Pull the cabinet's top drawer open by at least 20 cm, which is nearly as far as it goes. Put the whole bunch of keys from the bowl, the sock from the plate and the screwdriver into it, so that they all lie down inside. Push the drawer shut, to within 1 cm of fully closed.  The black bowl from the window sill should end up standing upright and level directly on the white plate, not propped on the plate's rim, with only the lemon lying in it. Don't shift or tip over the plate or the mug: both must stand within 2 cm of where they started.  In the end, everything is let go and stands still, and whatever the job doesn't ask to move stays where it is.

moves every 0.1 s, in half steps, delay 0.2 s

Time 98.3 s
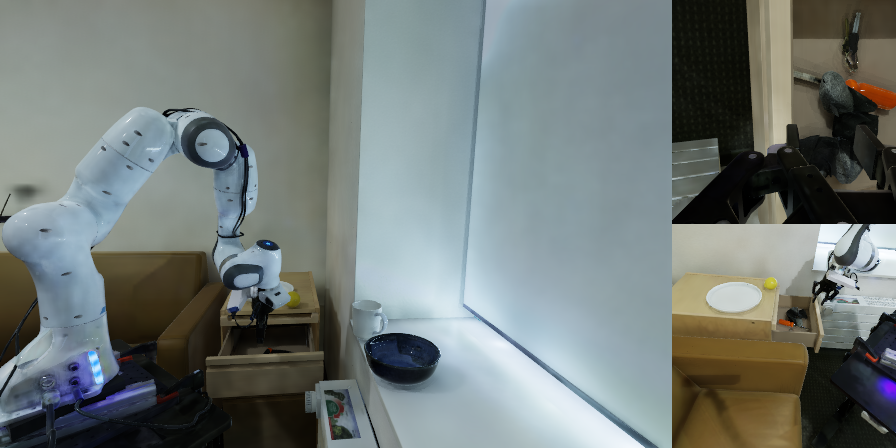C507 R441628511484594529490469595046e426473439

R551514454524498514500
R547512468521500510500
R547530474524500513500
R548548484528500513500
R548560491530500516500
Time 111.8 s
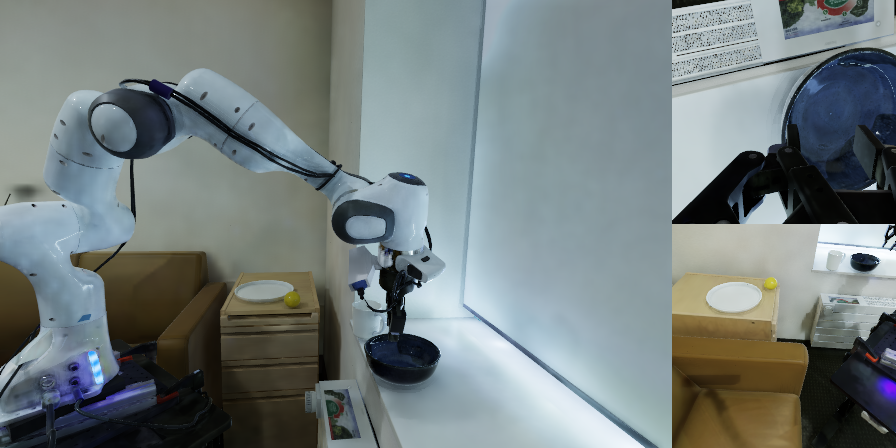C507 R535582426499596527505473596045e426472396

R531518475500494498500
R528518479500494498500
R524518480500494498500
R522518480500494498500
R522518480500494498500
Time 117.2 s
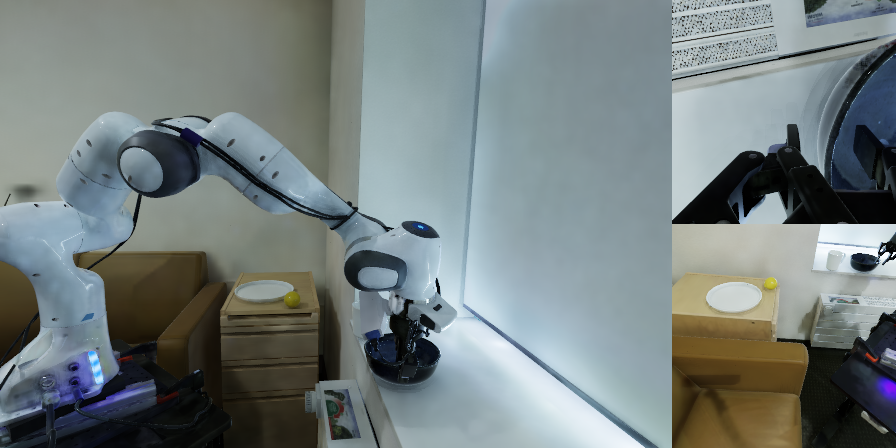C507 R539605425498596527503473596045e435486397

R524520504
R524516504
R524516502
R524514502
R520514502
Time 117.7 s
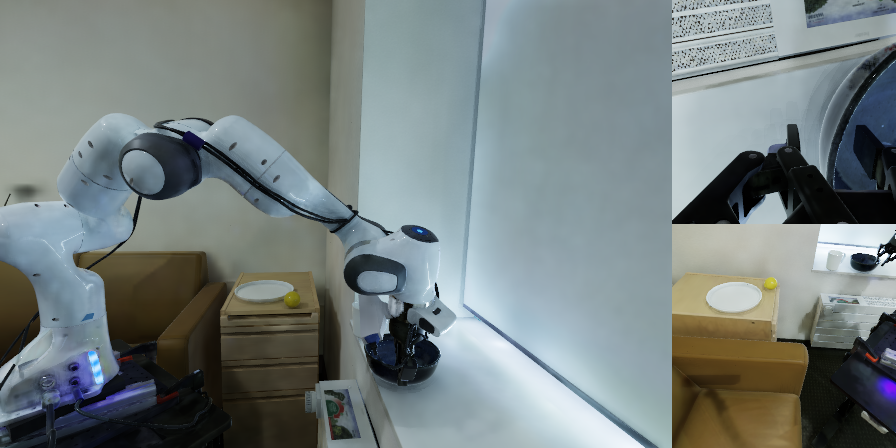C507 R540606425498596527503473596045e436487397

R514512503
R510508502
R504502501
hold
R498496500
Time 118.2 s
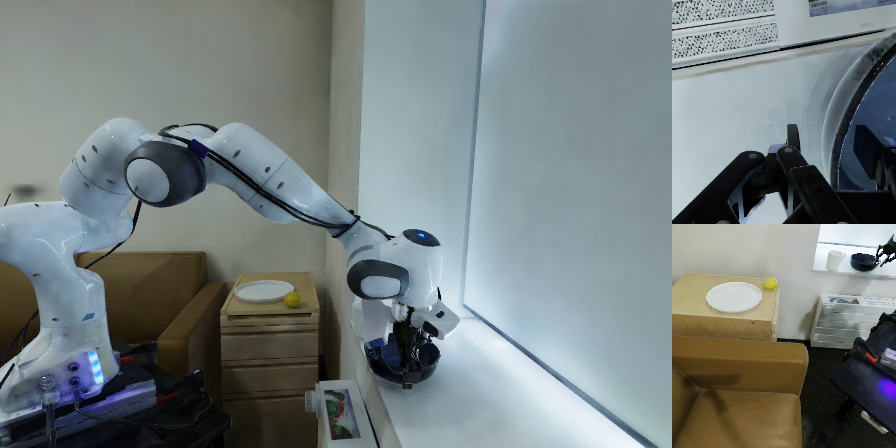C507 R542609426500596527501473596045e437489397

R498496500
R496496501
R496496501
R496496501
R496496501
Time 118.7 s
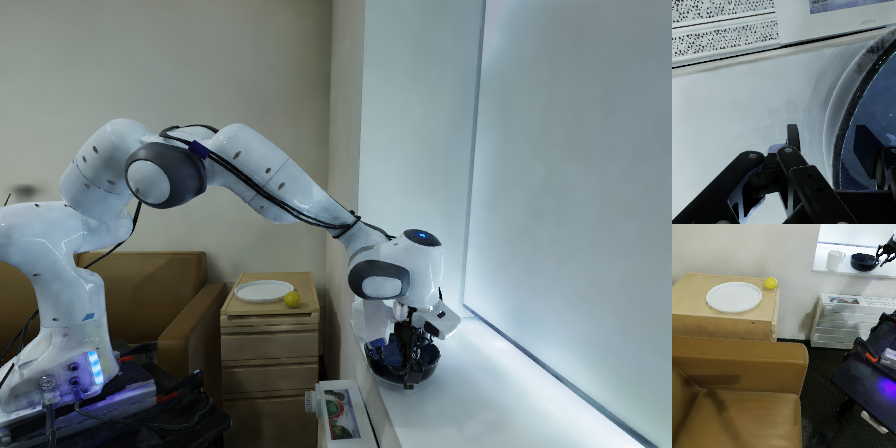C507 R542608426500596527502473596046e437490397

R496498501
R496498501
R496498499
R494498499
R494498499
R494498499
R494498499
R494498499
R494498499
R496498499
R496498497
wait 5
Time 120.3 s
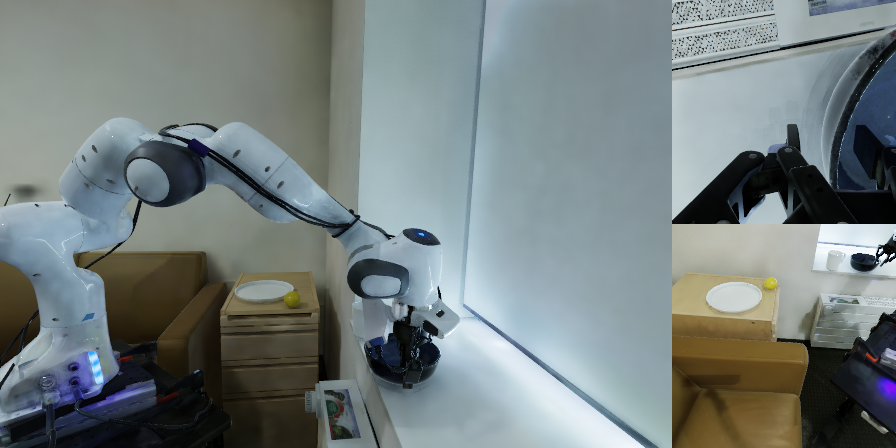C507 R542608426500596527502473596045e437489397

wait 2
R500500502500500500460
R500500502500500500460
R502500502500500500460
R502500502500500500467
R502500500500500500476
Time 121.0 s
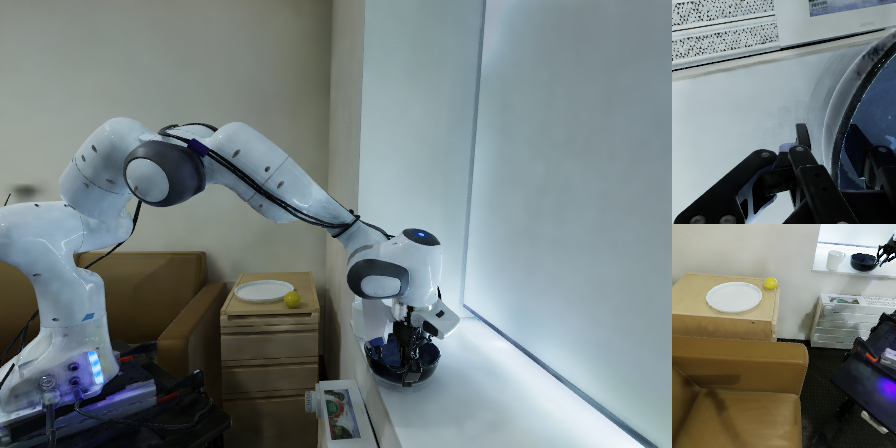C507 R542608426500596527502473596023e437489397

R500500500500500500486
R501502496500500500491
R499504496500500500491
R499504496500500500491
R499504496
R499504496
R499504496
R499504496
R499504496
R499504496
R498504498
R500504498
R500504498
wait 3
R500484498
R500462498
R496428499
R493394503
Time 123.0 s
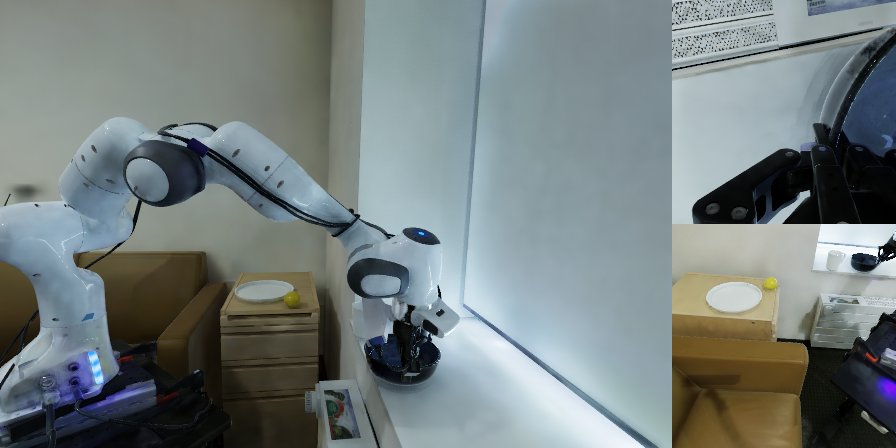C507 R542607425500596527503473596008e436487397

R470362517
R447338533
R450364540
R431392544
R420422546502502498491
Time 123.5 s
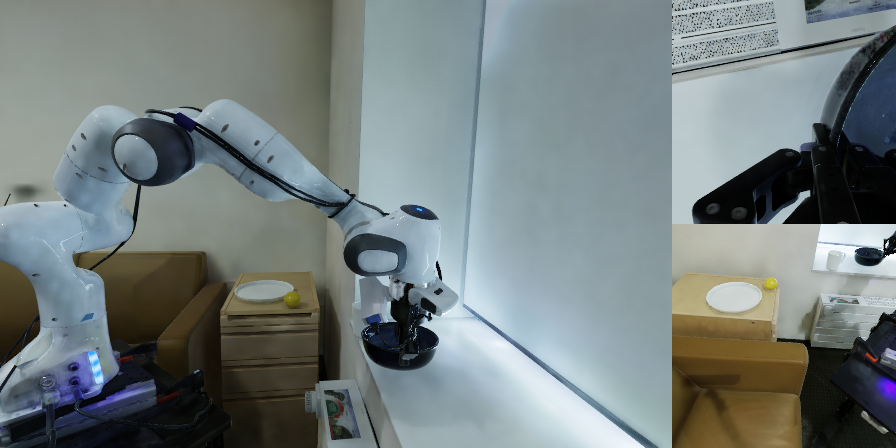C507 R538592424499597525502475597008e431479397

R409440551504504499491
R431448544505504495491
R431450546503506494491
R429450546503506492491
R422450551503506492491
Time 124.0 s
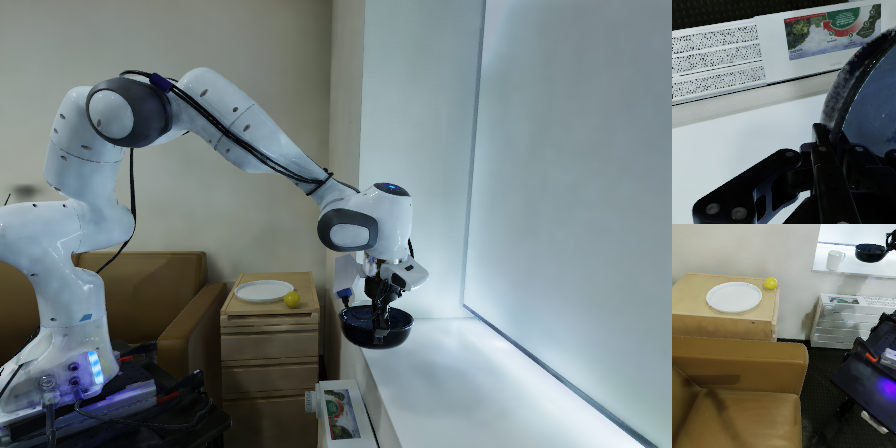C507 R522586429497597526503475597008e420465400

R439450546503504492491
R438450552502502490491
R440452560502502490491
R435454569502502490491
R450456560502502490491
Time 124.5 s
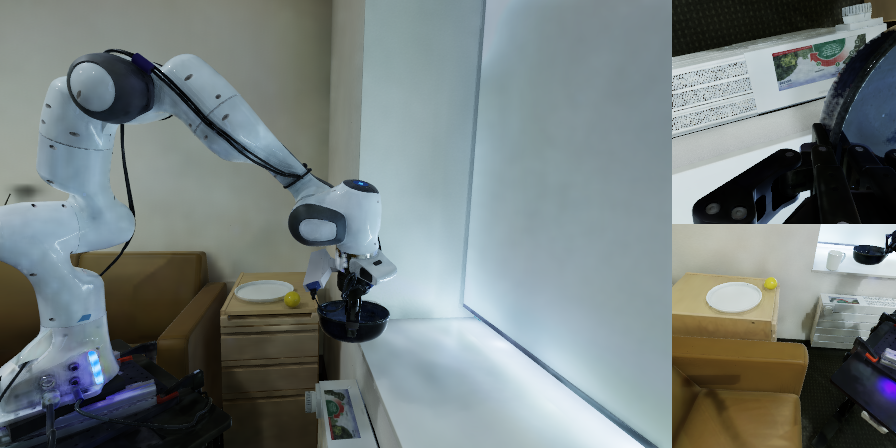C507 R509585435497596526506474596008e412457403

R454458565502502490491
R455458569502502490491
R453460579502502490491
R465460571500502490491
R468460575500502490492
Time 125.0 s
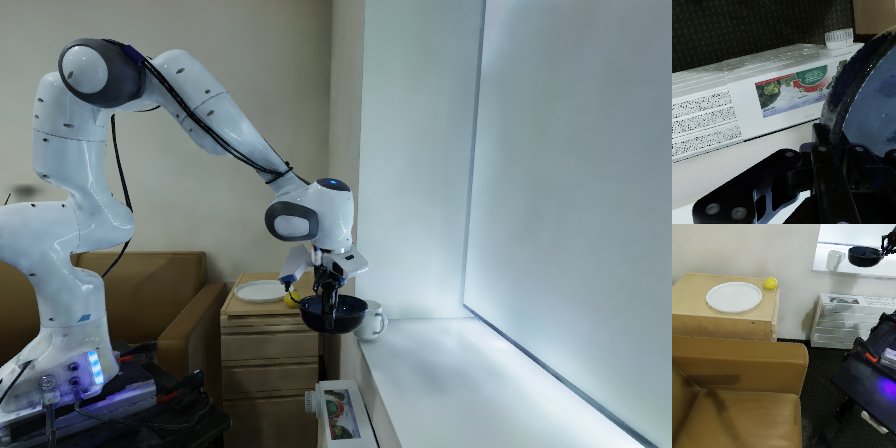C507 R496585444497596527507473596008e405451409

R468462584500502490491
R465462593500504490491
R475462583500504490491
R474464587500504490492
R475464591502504488491
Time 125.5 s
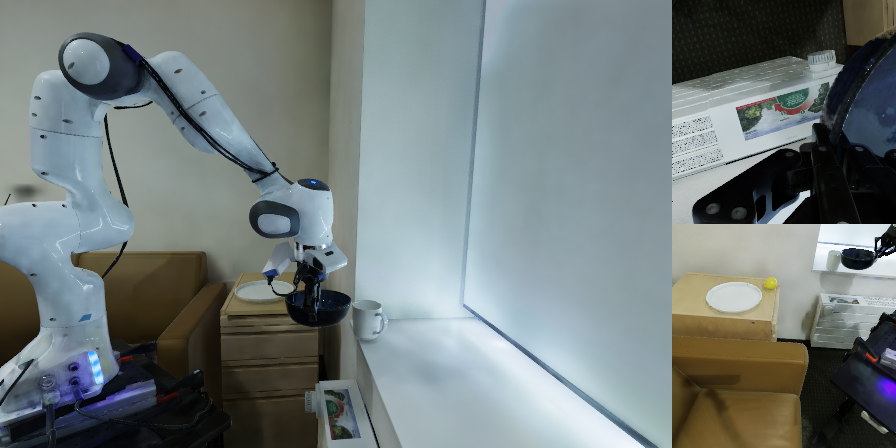C507 R485585455497596527507474596008e399448414

R472466601502504488491
R482464588502504490491
R481464592500504490491
R480466596502504490491
R477466606502506490491
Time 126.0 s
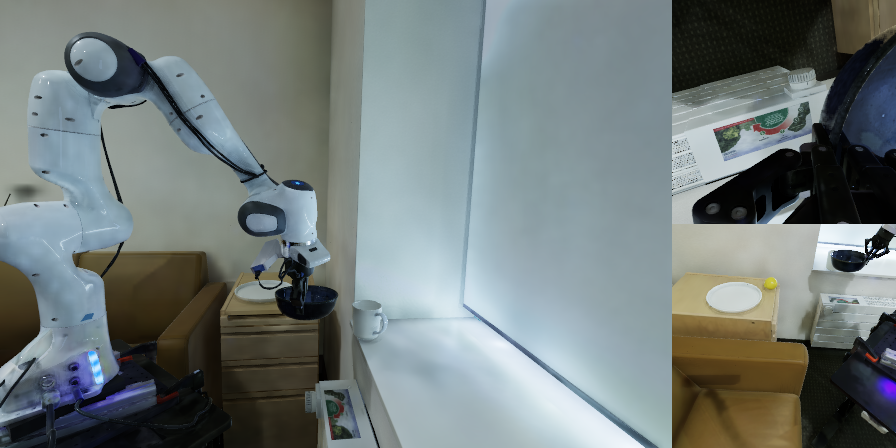C507 R476586467497596526508474596008e395446420

R485466593502504490491
R484466597502504490491
R484468601504504491491
R480468612504504491492
R486468599504504491491
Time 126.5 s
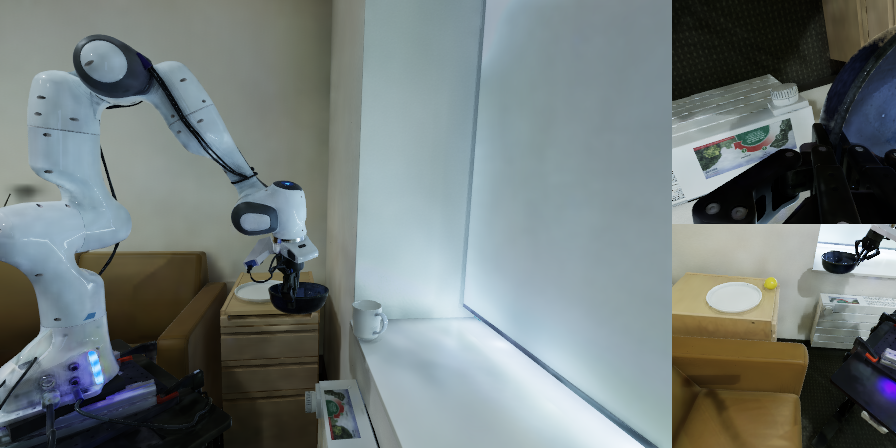C507 R469586478498597526510475596008e393445423

R485470605504504491492
R485472607504504491491
R481474616504502491491
R487474603504502491491
R486476609506502491491
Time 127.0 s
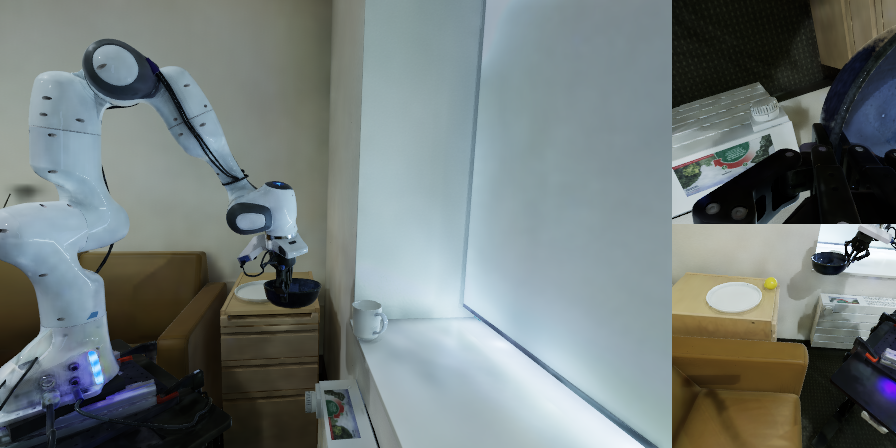C507 R462586491499597525512475596008e393445426

R485478613506502491491
R482480623505502493491
R490478610507502493491
R491478616507502493491
R492476621509502494491
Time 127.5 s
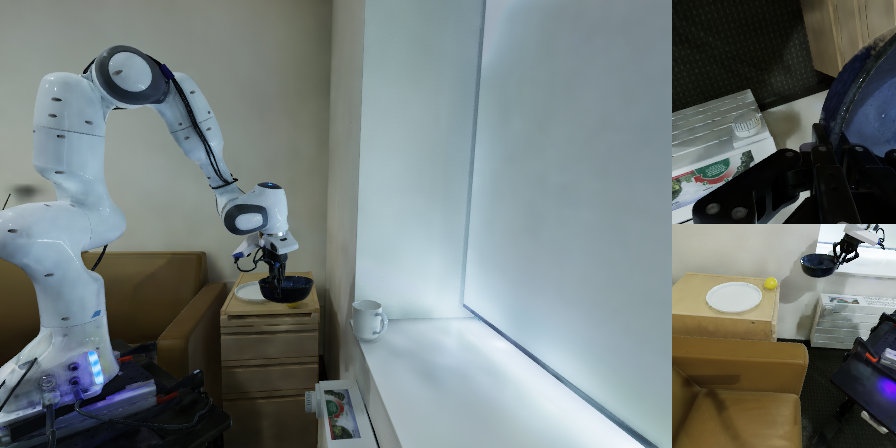C507 R454588504500597524512477596008e394446429

R488476632509502494491
R493476619509502494491
R488476622509502494491
R487476626509502494491
R482476633509502494491
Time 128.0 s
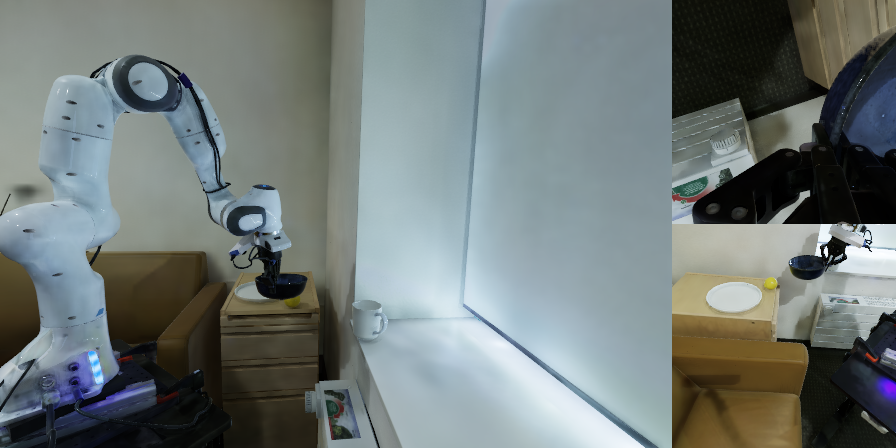C507 R449589516501597523513477596008e397449434

R488476622509502494491
R483476625511502494491
R483476627511504494491
R478478634511504496491
R482476621509502496491
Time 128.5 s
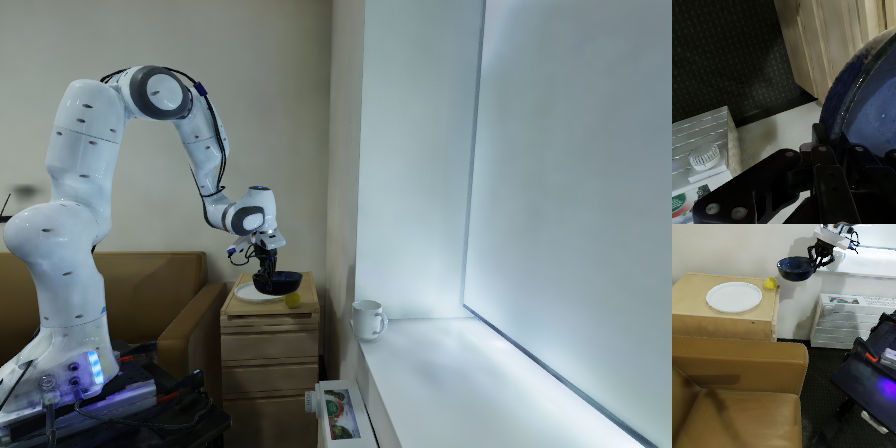C507 R443590529502597523514477596008e399451440

R479476624509502496491
R477478626509502496491
R472478633509502496491
R476478620509502496491
R474478621507502497491
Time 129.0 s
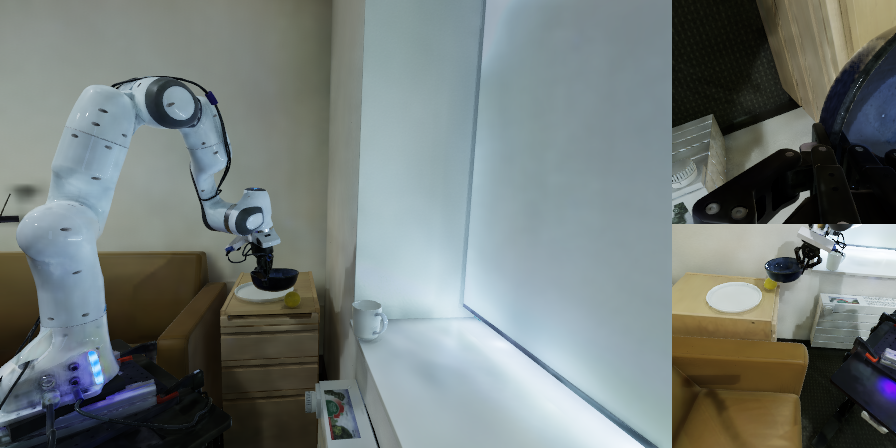C507 R436591545503597524515475596008e400455448

R472478623507502497491
R468480630507502497491
R473478617507502497491
R470480621507502497492
R468480622507502497491
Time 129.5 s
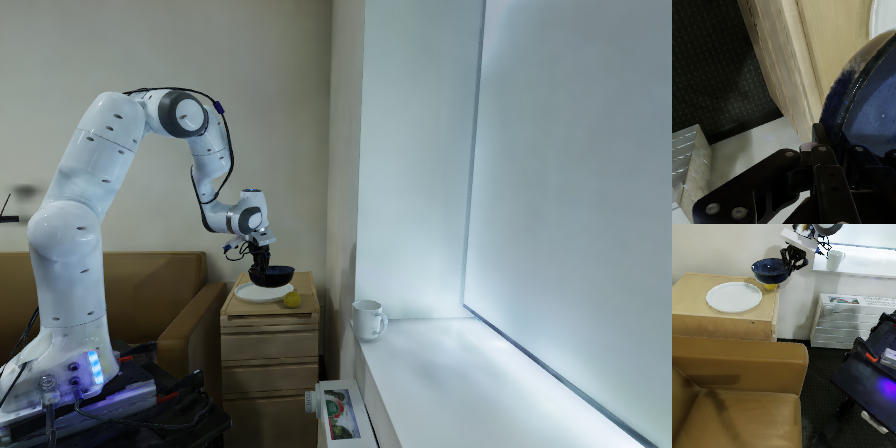C507 R431593557503597525516475595008e400459455

R464480632507502497492
R469478616507502497491
R466482620507502497491
R464486621507502497491
R460488629507502497491
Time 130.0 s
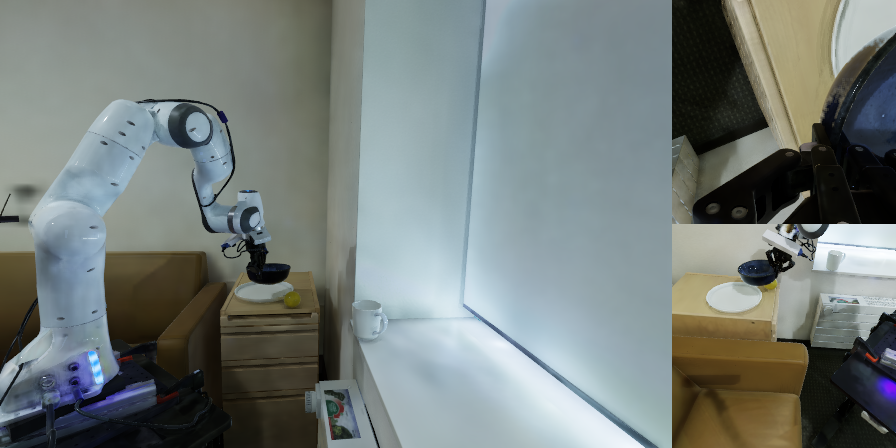C507 R424594572503597525517475595008e398464464

R465486616507502497491
R465502612507502497491
R468520608507502497491
R468534608507502497491
R473526595507502497491
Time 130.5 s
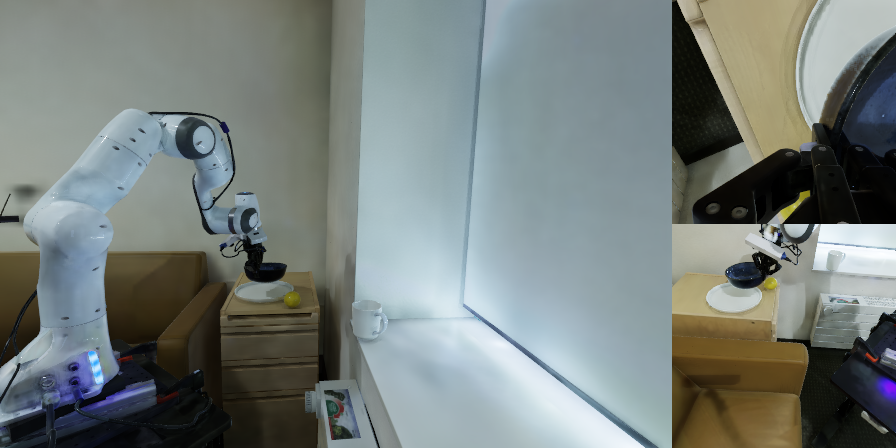C507 R418598584504597525518475595008e397471473

R479530584507502497491
R485528572507502497491
R488526565507502497491
R489520561509500497492
R487510559509500497491
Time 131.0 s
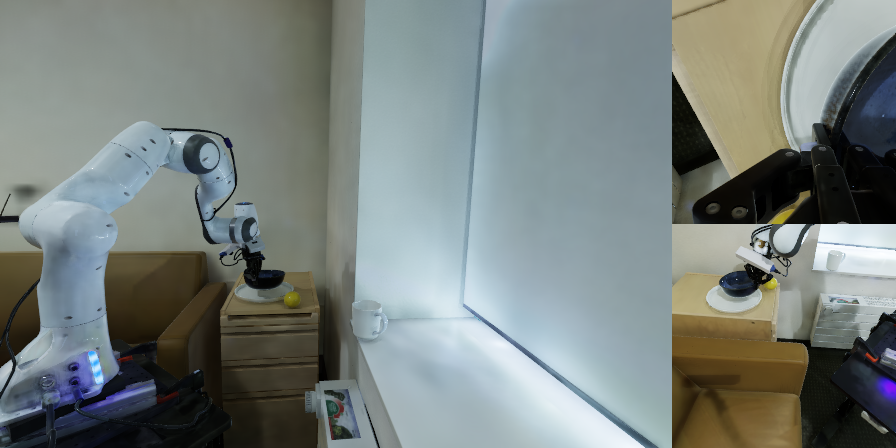C507 R416608589504597523519476595008e396479479

R488502557511500498491
R488496555511500498492
R486494554513500498491
R487496550511500498491
R485502548511500498491
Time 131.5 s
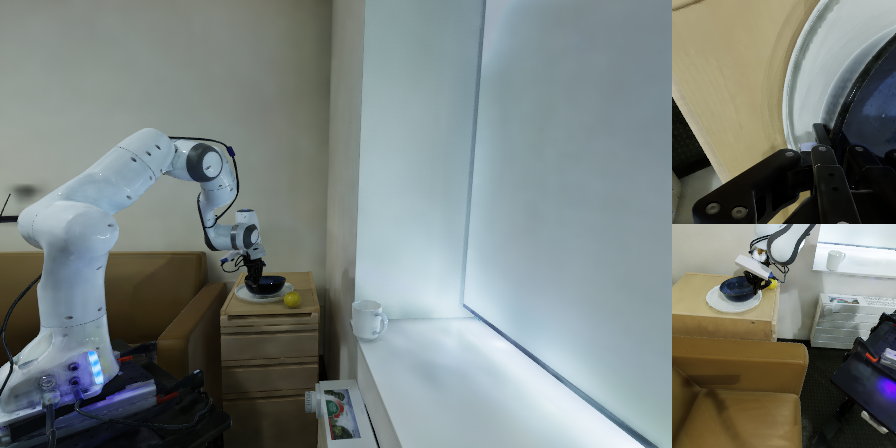C507 R417613590504597523519476595008e397483482

R484506544509500497491
R482506541509500497491
R483506540506500499491
R481504537
R481504537
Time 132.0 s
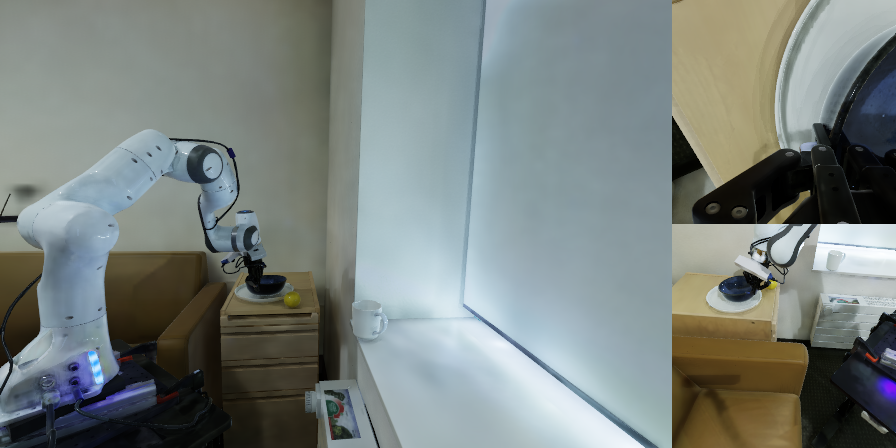C507 R417614592505597525519474595008e397484482

R481504535
R481504535
R482504531
R483502527
R484502521
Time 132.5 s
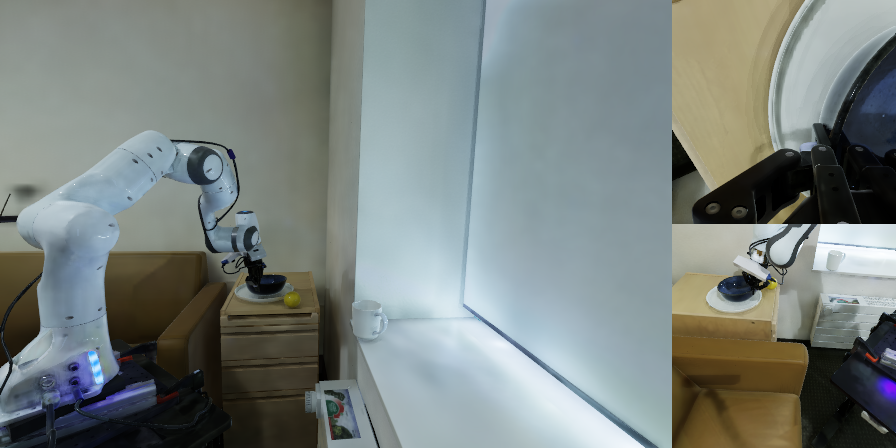C507 R417614594505596526519473595008e397486483

R489502514
R495500505
hold
hold
R501500496
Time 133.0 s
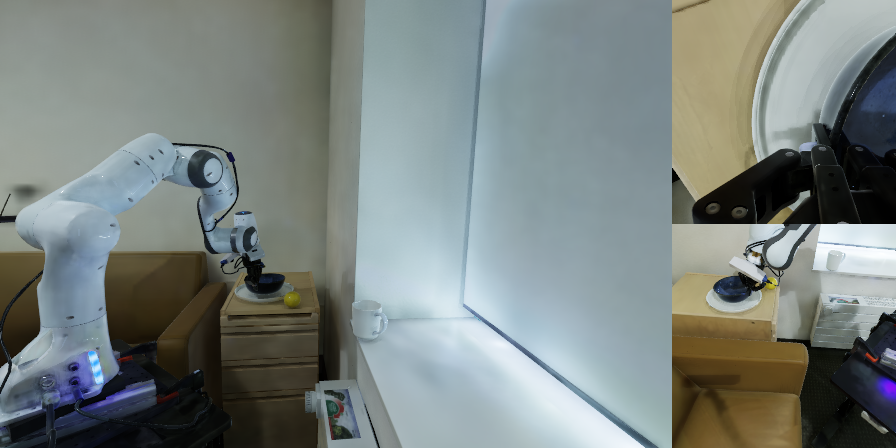C507 R415615597505596528519472594008e396487484

R501498496500500500540
R501498496500500500540
R501496496500500500540
R501494496500500500540
R500466488500500500540
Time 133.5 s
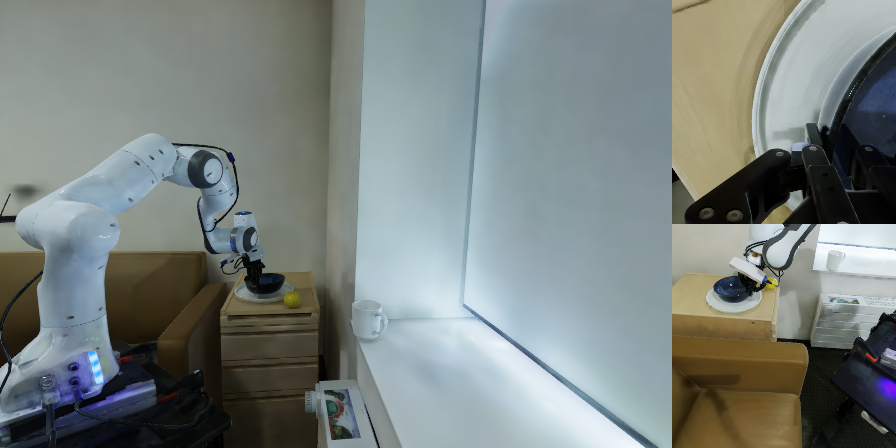C507 R415615597505596527518472594032e396487484

R499438482500500500540
R512404466500498500540
R524378447498496500533
R530394438492480499524
R530418436488464498514
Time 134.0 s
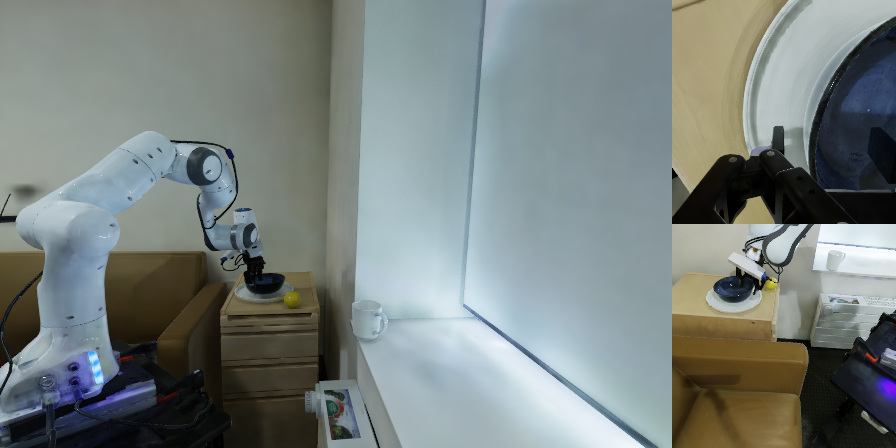C507 R416607597506595530518470594073e396484482

R525448443486452497505
R523468451486446497500
R524478458488444498500
R527480464488442498500
R534478470489442496500
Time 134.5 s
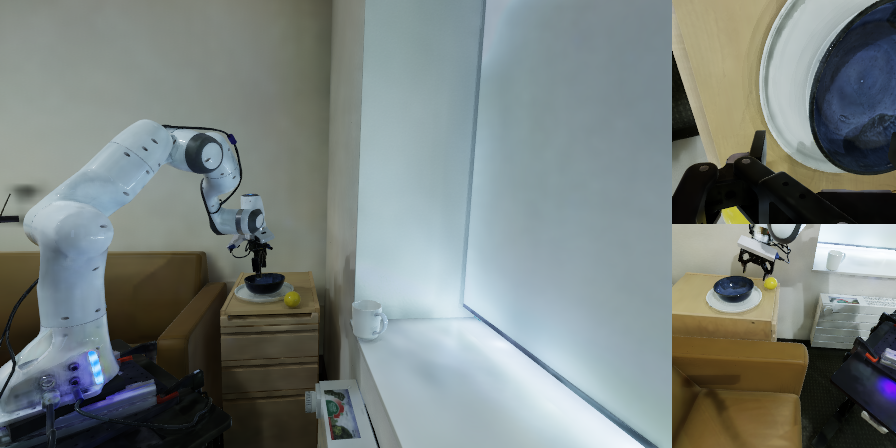C507 R423597590502597524489476596088e402477474

R537480474489442496500
R540484479489442496500
R544488482491442496500
R546492484491442496500
R547494486490440498500
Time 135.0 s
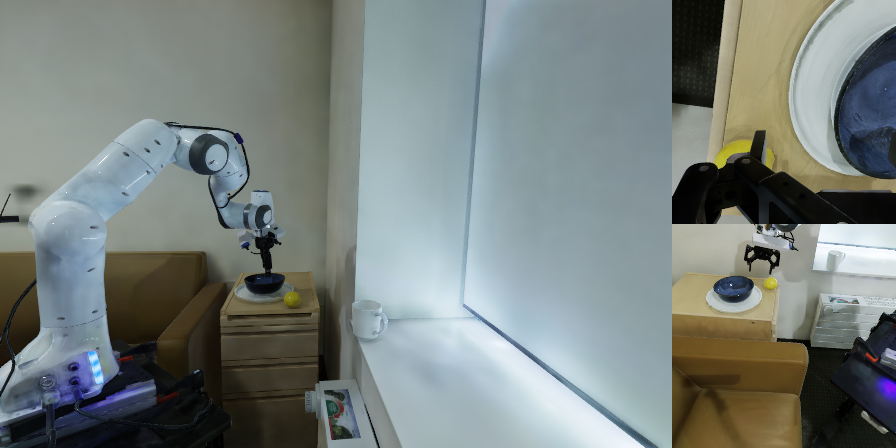C507 R430595586499598518459483590088e406477471

R549496487490440498500
R549494489490440498500
R549494489491442496500
R548494491491442496500
R547492490491440496500
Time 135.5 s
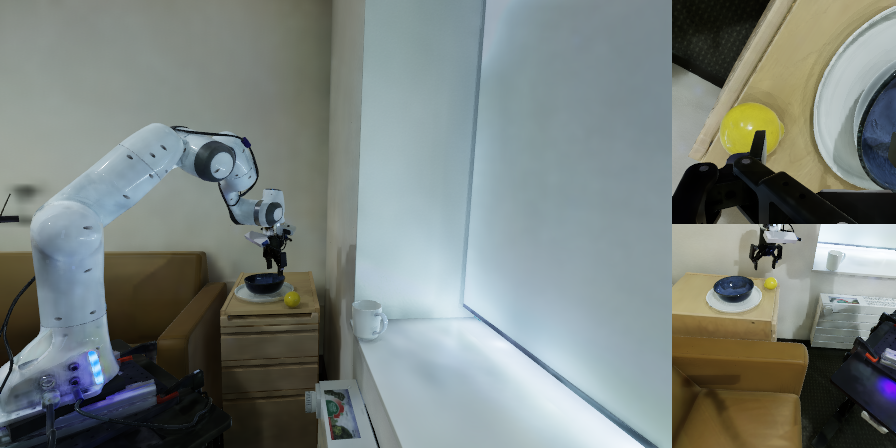C507 R439595583497599511430490571088e411481471

R547492490490440498500
R545492490492444499500
R540492491492450499500
R534494492494458499500
R521494494496470501500
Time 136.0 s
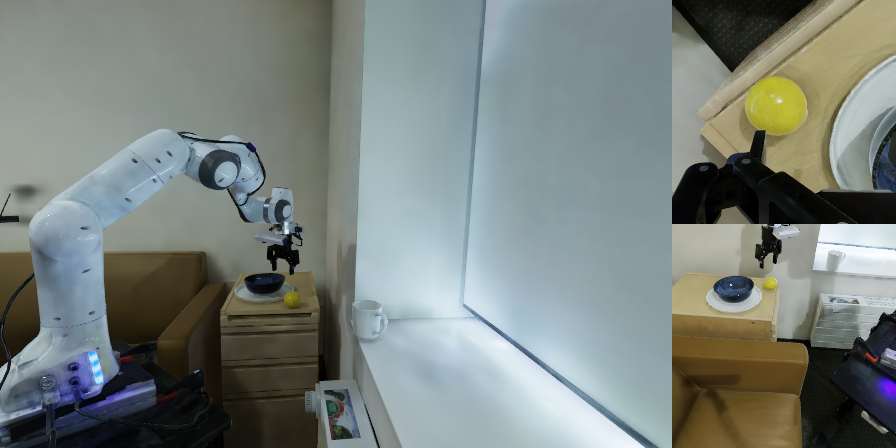C507 R448594580499600504410497544088e414485471

R517494495496474501500
R517492495496474501500
R520490493496474501500
R520490493496474501500
R520492493496474501500
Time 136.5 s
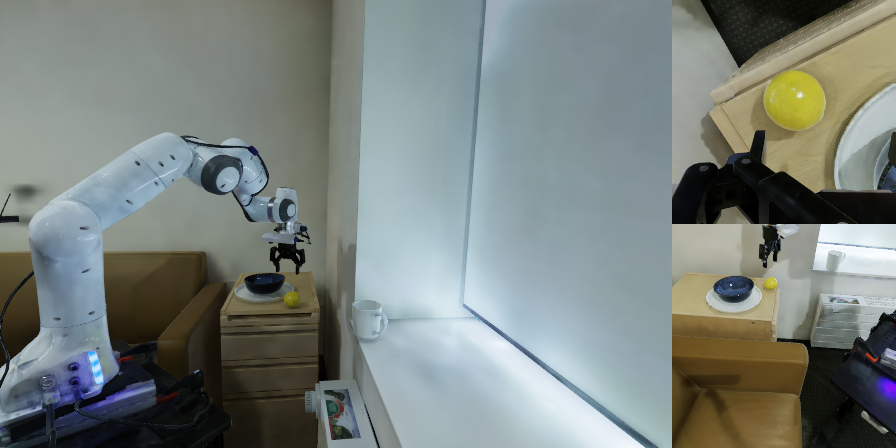C507 R452595579500600501405499530088e415487472

R515492495498478502500
R509492497498484502500
R503492496500490502500
R501492496500492502500
R501492496499494504500
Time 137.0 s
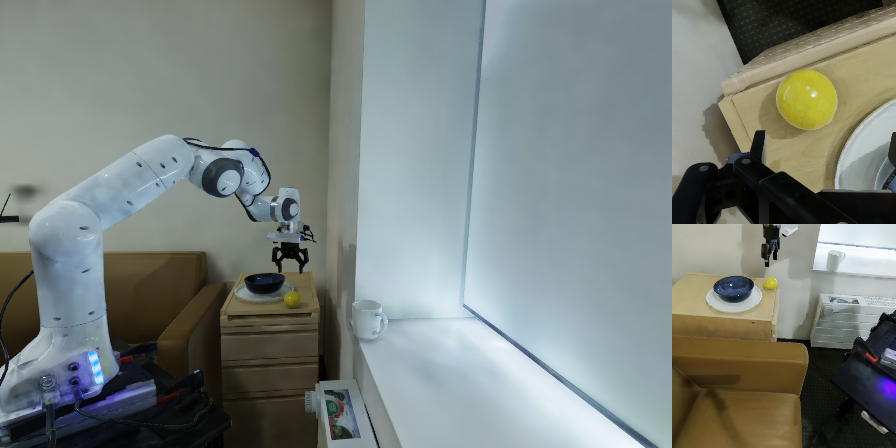C507 R454594579501600500402501521088e415489472

R501492496499494504500
R501494496
R500496498
hold
hold
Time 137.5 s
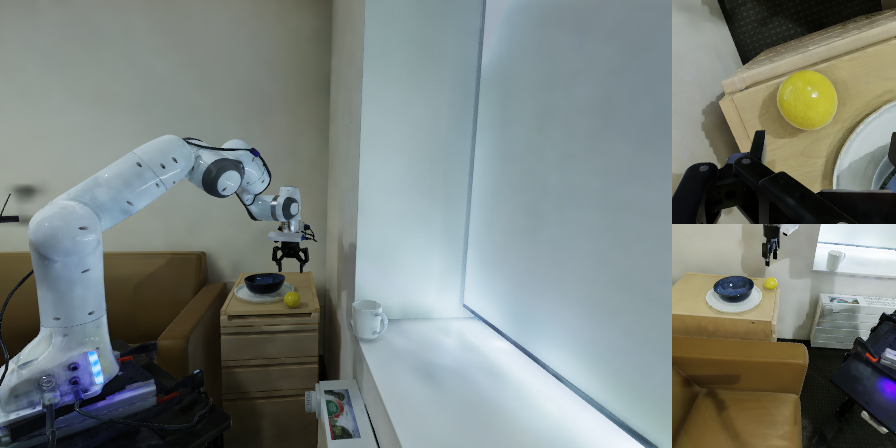C507 R455593578500600500402500518088e416489472

hold
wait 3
R500524500
R502548500
R506570501
R511584504
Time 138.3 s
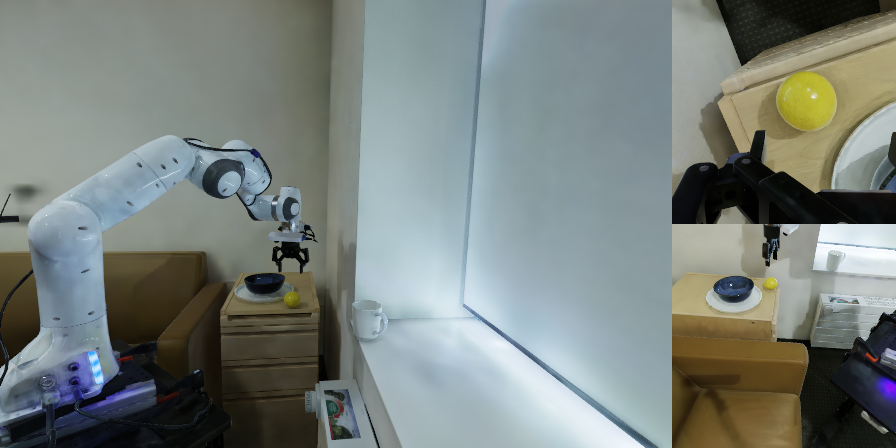C507 R454595578498600499402499518088e417490472

R515588509
R514586511503500494500
R514560513503498492500
R512552512504498491500
R514544513502498490500
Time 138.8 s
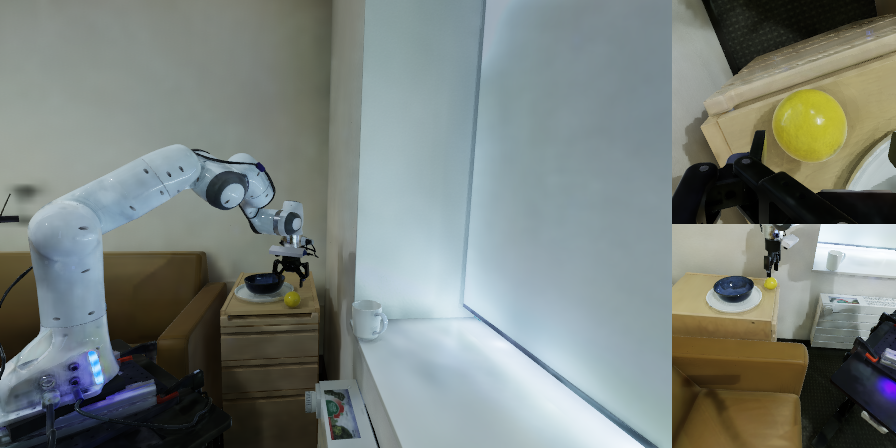C507 R454611577495600499402496519088e418498474

R514542511502498490500
R514534511501498492500
R512532510503498492500
R514528511503498492500
R514526511502498490500
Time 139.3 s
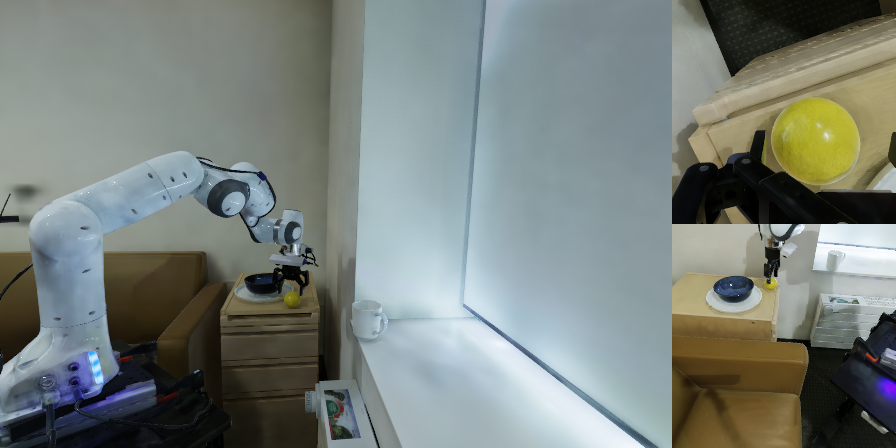C507 R454617577495600499402496519088e418502475

R512524510502498490500
R512524510502498490500
R510522510502498490500
R513524508501498492500
R513518508501500492500
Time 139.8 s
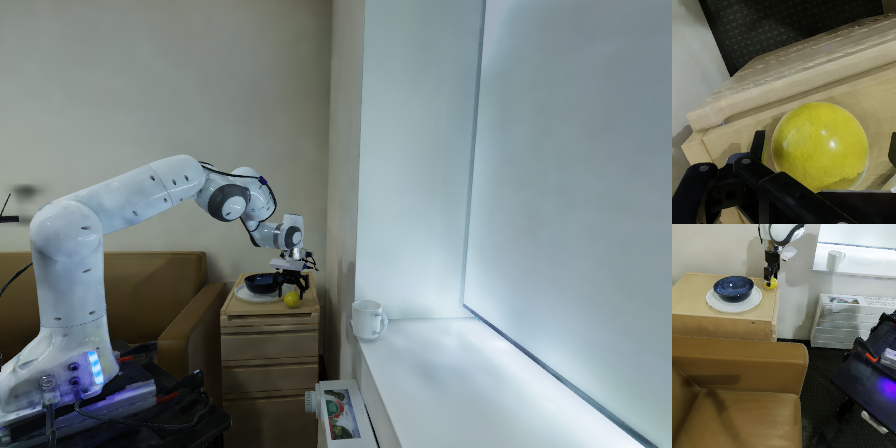C507 R454622577496600499402496519088e419505476

R513512508503500492500
R513508508504498491500
R511504508502498490500
R511504506501498492500
R511504506501498492500
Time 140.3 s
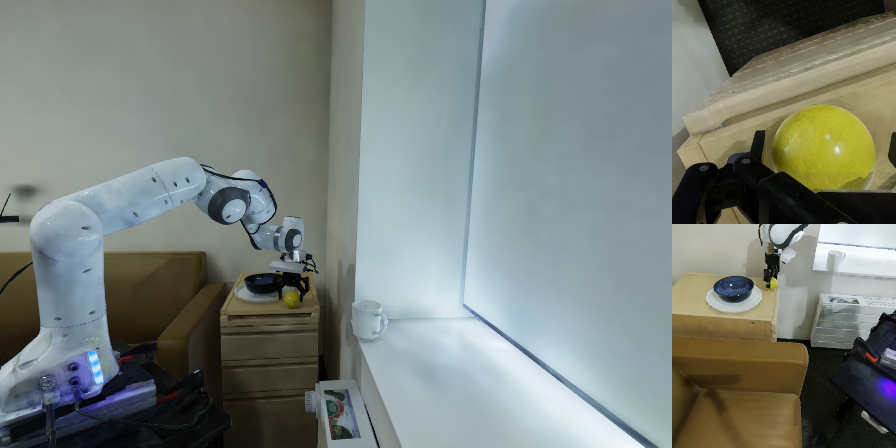C507 R454623578496600499402496519088e418506477

R509502506501498492500
R506502503
hold
hold
hold
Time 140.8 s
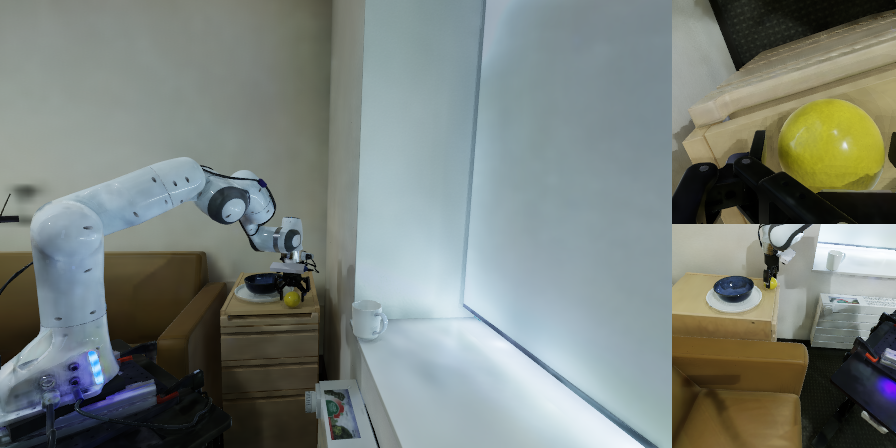C507 R455624579499600500401499517088e418506477

hold
hold
hold
hold
hold
R498498498
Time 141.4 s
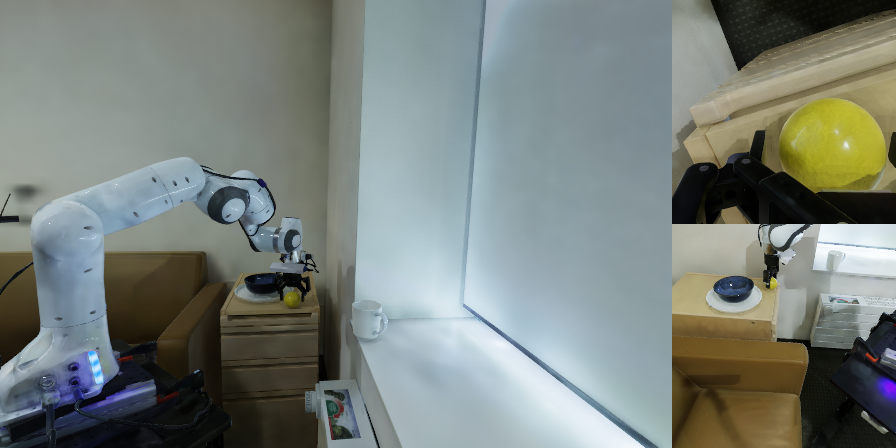C507 R456624579500600500402500518088e418506478

R498498498
R498498498
hold
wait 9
R500500498500502502460
R500500500500502500460
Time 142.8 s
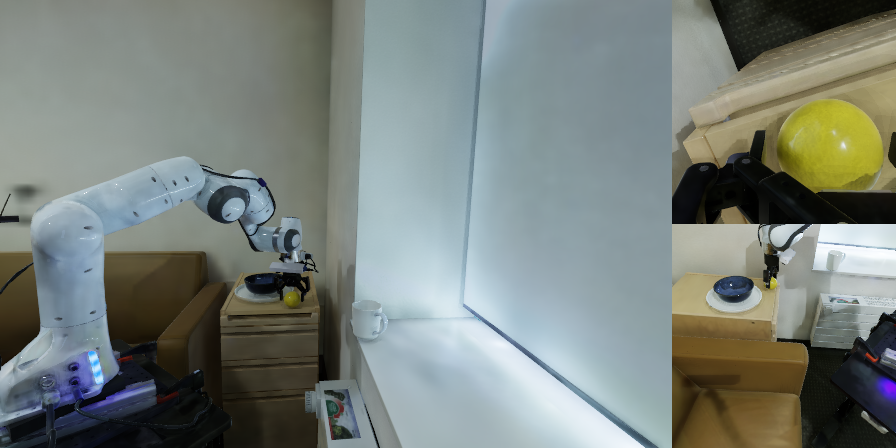C507 R455624578500600500402500518088e418506477

R500500500500500500460
R498500502500500500460
R498500502500500502460
R498502500500500502460
R498502500500500502460
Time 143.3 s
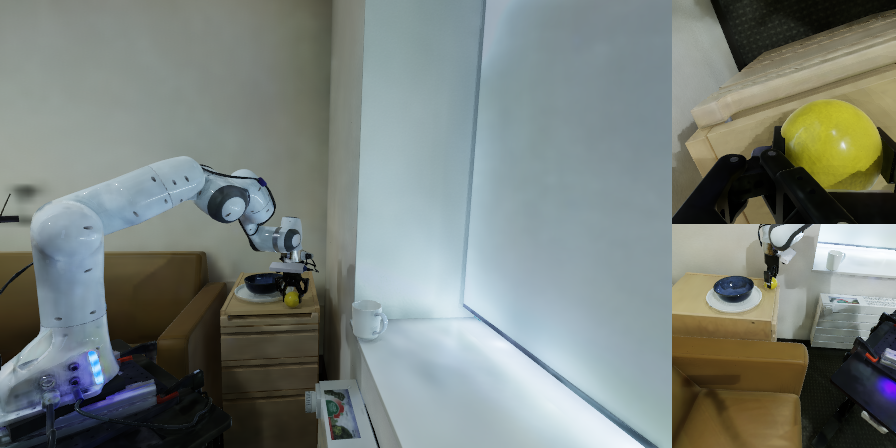C507 R456623578500600500402500518063e418506477

R498502500500500502460
R498502500
R498502500
R498502500
R498502500
R498502500
R500502500
R500502500
R500502502
R500482502502502500490
R500464502
R500432502504504499490
R498400502506506499490
R491366504509508497490
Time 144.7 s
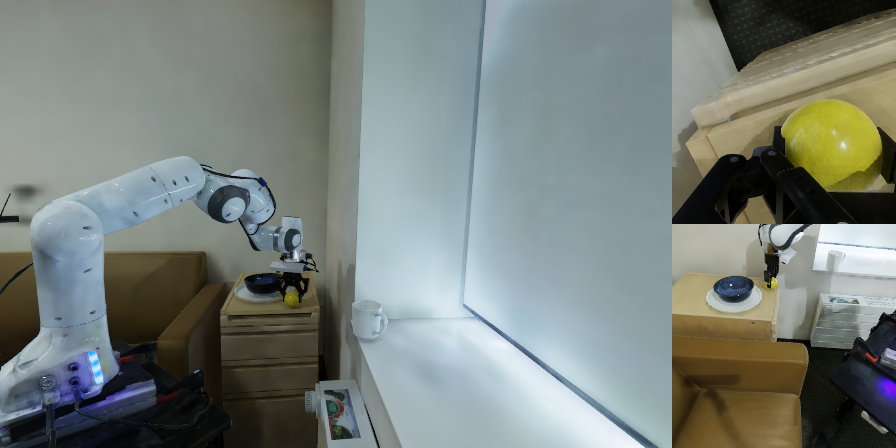C507 R456620579499600501402499519063e418502476

R483344505509510496490
R461364515509510496490
R443392524507510495490
R431422532507510497490
R425456541507510497490
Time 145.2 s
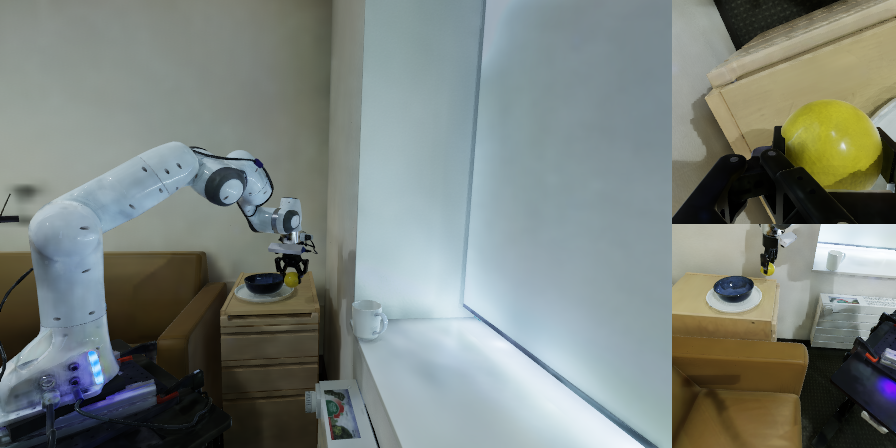C507 R453600584500600508403498524063e416493474

R424474551507510495490
R424484559509510496490
R448486550507508493490
R454488553509508494490
R457490559509508494490
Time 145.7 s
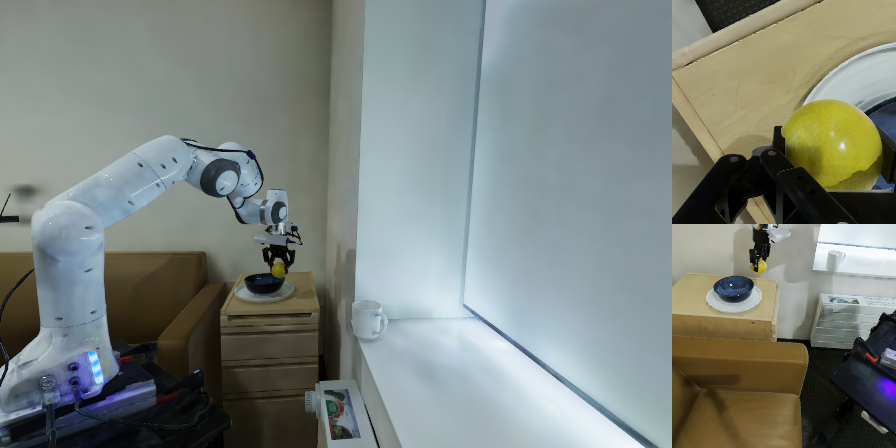C507 R437595592499600510404496528063e411489476

R451490570512510492490
R462490562509508494490
R459502568512508492490
R460510574512508492490
R454518583514510492490
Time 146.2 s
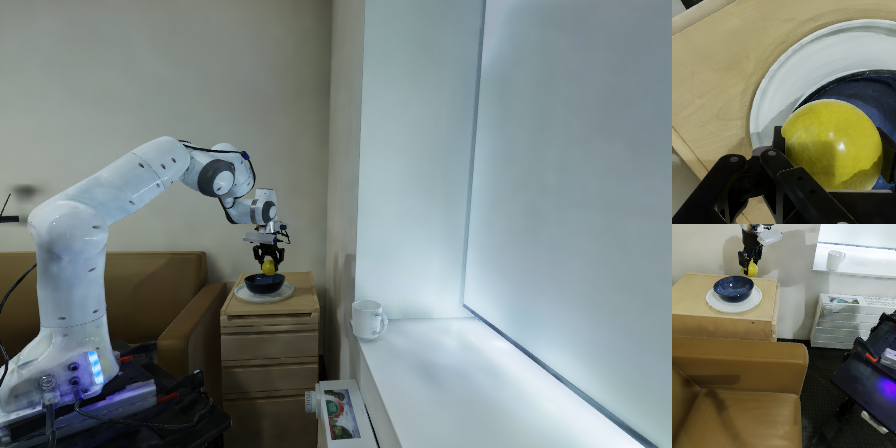C507 R426595600500599513405496531063e405491481

R469514570512508492490
R480534567509506494490
R491552563507504493490
R497564562507504493490
R500556555507504493490
